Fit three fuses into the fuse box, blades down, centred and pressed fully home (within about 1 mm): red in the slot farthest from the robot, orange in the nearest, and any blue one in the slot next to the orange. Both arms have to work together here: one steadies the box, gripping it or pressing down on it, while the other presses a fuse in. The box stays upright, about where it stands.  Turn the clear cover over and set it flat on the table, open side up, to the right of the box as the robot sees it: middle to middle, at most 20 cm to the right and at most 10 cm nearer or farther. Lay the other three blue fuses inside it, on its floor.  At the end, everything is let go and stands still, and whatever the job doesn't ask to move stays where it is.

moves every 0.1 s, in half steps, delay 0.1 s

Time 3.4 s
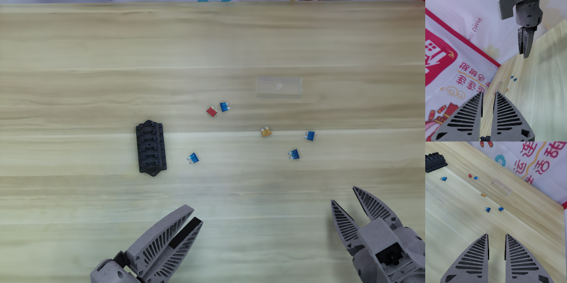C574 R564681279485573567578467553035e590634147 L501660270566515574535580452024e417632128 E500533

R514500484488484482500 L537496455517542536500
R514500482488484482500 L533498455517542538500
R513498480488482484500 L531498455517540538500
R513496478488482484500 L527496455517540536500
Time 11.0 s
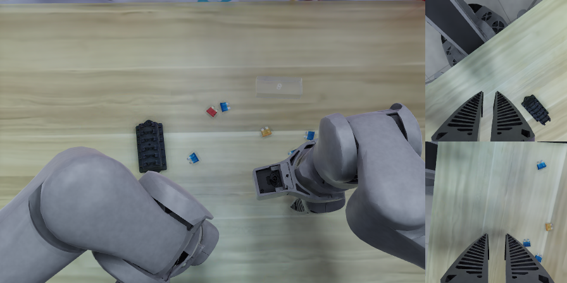C574 R542687282498600498481501598035e591593217 L494675264505600506419501559024e438566214 E500533

B522508504
B522508505
B522508505
B522507504
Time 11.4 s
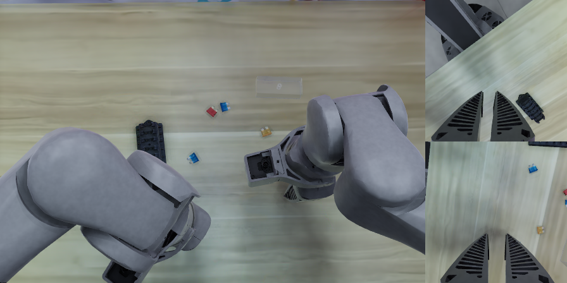C574 R539687287498600498481501598035e589593222 L492675269505600506418501558024e436566219 E500533

B522507504
B522507504
B521507505
B521508505
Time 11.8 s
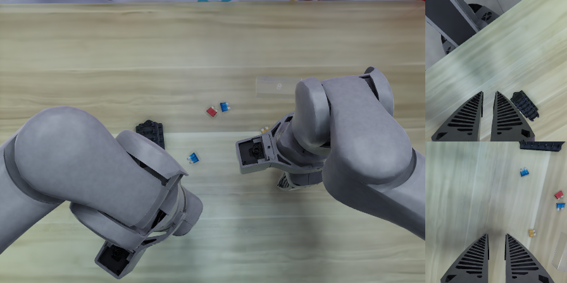C574 R536687292498600498480501598035e587593227 L489675273505600506418501557024e434566222 E500533

B521508505
B521508504
B522508504
B522507504
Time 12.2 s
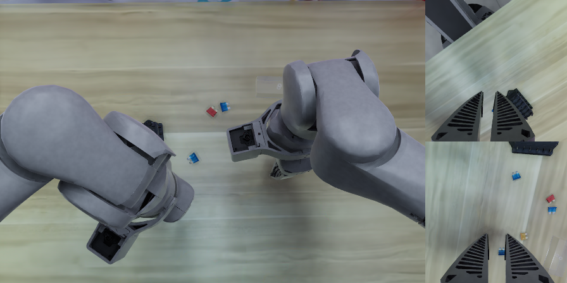C574 R533687297498600498479501598035e584593232 L486675278505600506417501556024e431566226 E500533

B522507504
B522507505
B522507505
B522508505
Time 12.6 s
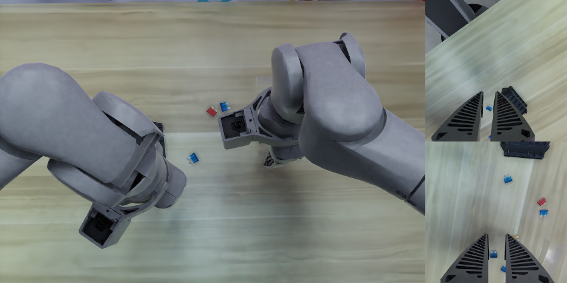C574 R530687302498600498478501598035e582593238 L483675282505600506417501556024e429566230 E500533

B522508504
B522508504
B521507504
B521507504
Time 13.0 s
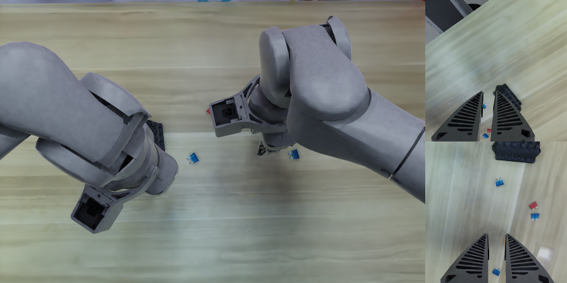C574 R527687306498600498477501597035e580593243 L481675286505600506416501555024e427566234 E500533

B521507505
B521507505
B522508504
B522508504
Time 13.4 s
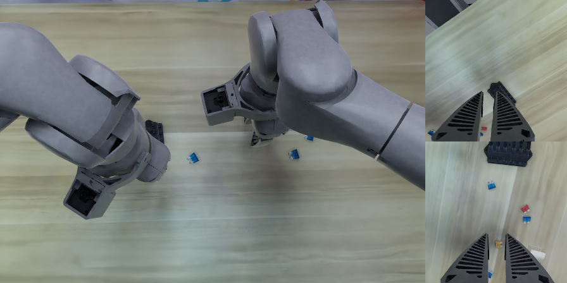C574 R524687311498600498476501597035e577593248 L478675291505600506416501554024e424566238 E500533

B522508504
B522507505
B522507505
B522507505
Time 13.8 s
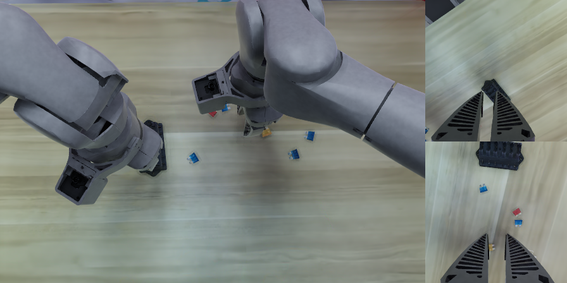C574 R521687316498600498475501597035e575593253 L475675295505600506416501554024e422566242 E500533

B522507504
B522508504
B522508504
B521508504
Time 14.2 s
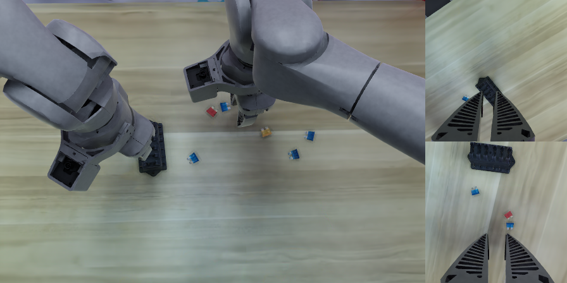C574 R518687320498600498475501597035e572593258 L472675299504600506415501553024e419566245 E500533

B517506503
B512504502
B508502501
hold
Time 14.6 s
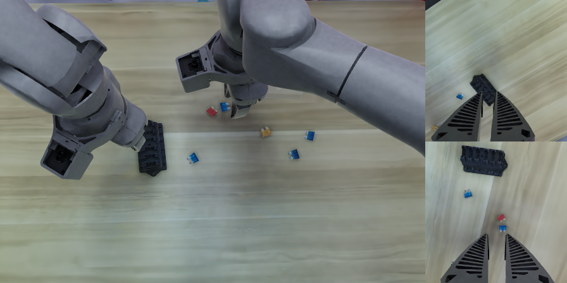C574 R516687324498600498474501597035e570593262 L470675303504600506415501552024e417566249 E500533

hold
hold
hold
R499508504502500500495 L508496502498484500483
R498518508502500500495 L514490501496468501484
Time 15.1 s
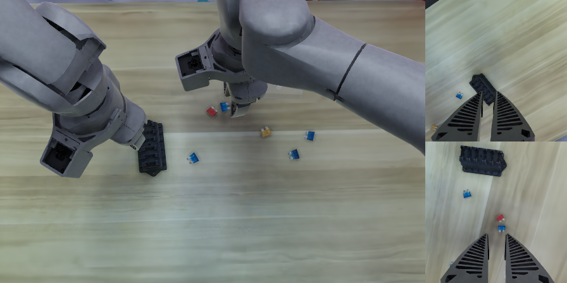C574 R515687325498600499474501597034e570593263 L470676302504600506414501551019e418565249 E500533

R498524508 L519482510495456503495e539456499
R499526506e488488508 L520478512495452503500e545454496
R497526506e488482510 L523470521500452502500
R494510519 L521474516497452504500
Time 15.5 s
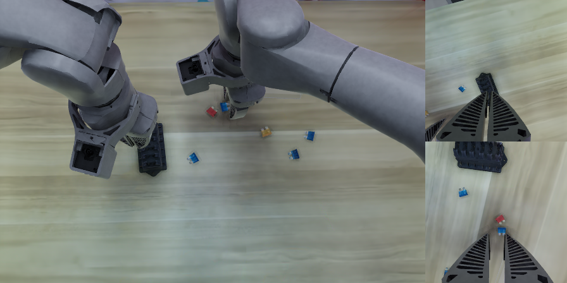C574 R515692325498600498474501597030e569593263 L474673302502600501403502522005e424559249 E500533

R493504513 L511488506498472502500e525484497
R498506502 L503496505500492500500e515486497
R500504498 L503492505
R501504496 L504496501
